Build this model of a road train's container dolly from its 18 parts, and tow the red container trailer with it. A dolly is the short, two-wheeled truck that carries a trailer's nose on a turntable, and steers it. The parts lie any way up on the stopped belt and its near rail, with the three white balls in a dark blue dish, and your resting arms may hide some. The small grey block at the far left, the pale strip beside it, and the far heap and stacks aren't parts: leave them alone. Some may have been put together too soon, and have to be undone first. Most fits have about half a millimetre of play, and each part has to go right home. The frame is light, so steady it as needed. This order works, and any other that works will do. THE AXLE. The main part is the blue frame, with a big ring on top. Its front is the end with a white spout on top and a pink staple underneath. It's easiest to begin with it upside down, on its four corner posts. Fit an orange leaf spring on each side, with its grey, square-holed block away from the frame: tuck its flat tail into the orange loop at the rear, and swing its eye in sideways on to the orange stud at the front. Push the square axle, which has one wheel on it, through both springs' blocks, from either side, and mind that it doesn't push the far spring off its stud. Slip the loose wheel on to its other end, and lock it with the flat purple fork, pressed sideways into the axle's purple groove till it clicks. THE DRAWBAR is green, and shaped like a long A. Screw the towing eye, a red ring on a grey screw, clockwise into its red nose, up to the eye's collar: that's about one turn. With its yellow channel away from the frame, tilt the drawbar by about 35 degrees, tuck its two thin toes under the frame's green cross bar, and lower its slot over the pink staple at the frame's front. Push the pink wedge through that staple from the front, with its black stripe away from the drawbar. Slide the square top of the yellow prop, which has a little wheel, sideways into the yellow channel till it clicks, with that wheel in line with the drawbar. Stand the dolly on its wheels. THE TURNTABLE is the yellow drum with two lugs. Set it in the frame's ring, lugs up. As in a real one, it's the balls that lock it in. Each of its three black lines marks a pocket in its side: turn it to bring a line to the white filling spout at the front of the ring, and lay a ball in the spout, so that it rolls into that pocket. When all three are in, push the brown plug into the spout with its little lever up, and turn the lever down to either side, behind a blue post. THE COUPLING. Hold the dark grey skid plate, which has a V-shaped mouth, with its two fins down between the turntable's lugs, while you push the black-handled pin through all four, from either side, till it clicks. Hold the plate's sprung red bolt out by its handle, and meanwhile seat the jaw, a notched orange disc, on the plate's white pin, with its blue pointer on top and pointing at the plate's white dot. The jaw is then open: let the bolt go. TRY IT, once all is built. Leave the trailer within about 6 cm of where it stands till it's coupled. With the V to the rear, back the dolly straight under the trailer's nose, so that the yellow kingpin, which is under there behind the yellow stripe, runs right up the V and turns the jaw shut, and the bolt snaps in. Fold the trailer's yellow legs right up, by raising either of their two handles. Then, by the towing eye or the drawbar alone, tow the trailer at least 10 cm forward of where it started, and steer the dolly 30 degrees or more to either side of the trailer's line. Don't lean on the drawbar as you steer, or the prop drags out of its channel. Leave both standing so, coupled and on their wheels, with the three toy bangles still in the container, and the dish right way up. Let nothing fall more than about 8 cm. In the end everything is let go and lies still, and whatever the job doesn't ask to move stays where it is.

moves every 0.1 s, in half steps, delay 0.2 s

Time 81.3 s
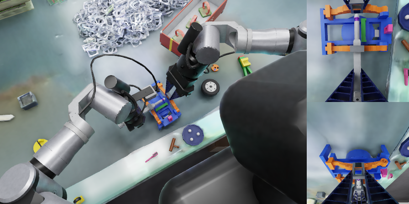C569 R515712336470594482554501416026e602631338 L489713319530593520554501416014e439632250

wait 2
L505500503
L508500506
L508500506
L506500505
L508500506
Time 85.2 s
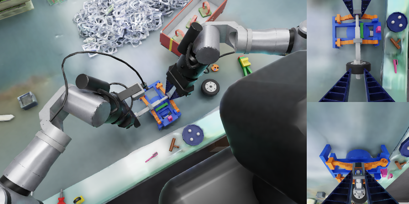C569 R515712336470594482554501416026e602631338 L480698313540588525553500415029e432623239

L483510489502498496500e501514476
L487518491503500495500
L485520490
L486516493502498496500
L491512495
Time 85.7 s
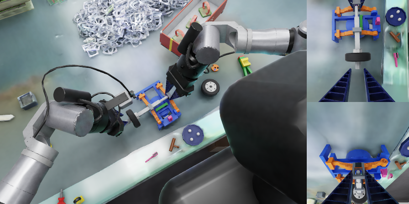C569 R515712335470594482554501416026e602631338 L475701310543586527553500415029e430624231

L492510494
L494508495502498496500
L492510494
L489512495
L495506497501500498500
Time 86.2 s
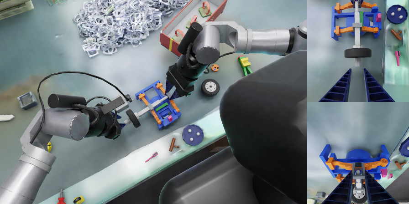C569 R515712335470594482554501416026e602631338 L473704309545585529554500416029e430625228

hold
hold
hold
hold
hold
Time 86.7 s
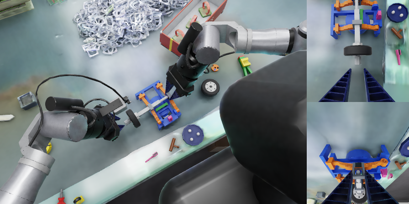C569 R515712335470594482554501416026e602631338 L473705309545584529554500416029e431627228

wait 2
L506514505
L515526510
L518528509
L514522507
L508514506
L508512506
L506510505
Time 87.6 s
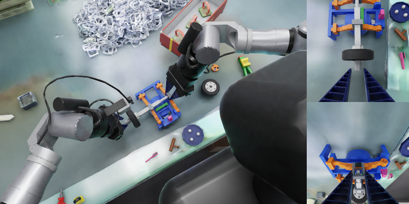C569 R515712336470594482554501416026e602631338 L476710310545584529554500416029e432630230

L507510504
L506510505
L508512506
L508512506
L505506503
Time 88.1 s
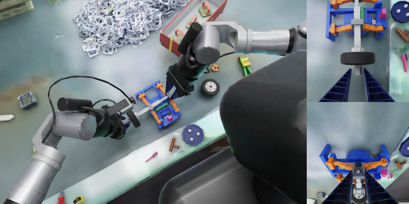C569 R515712336470594482554501416026e602631338 L477713311545584529554500416029e433632231

hold
hold
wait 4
L502500501499500502471
L500500500499500502471
L502500501500500500485
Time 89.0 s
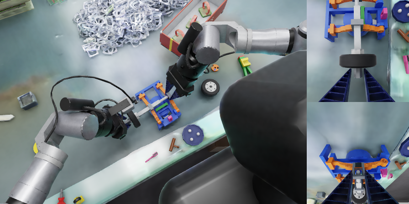C569 R515712336470594482554501416026e602631338 L477714312545585529554500416017e433632232

L500500500500500500484
L500500500500500500484
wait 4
L505500503
L509500505
L511498505497500501490
L511498505
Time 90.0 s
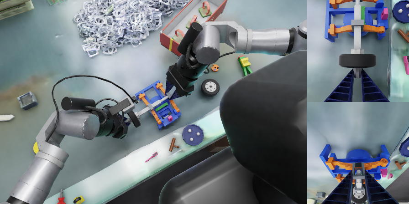C569 R515712336470594482554501416026e602631338 L478714312545585529554500416017e434633232

L510498507
L508500506
L508500506
L508498506499500502490
L508498506
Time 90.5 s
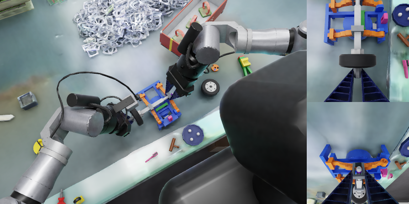C569 R515712335470594482554501416026e602631338 L481713314545585528555499416017e434633235

L510498507499500502490
L510498507
L508500506
L504500504
hold
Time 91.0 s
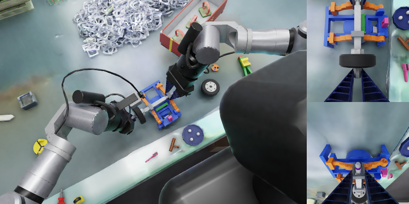C569 R515712335470594482554501416026e602631338 L483713315544586527555498417017e435634237

hold
hold
L503500504499500502490
L506500505
L508500506
L508500506
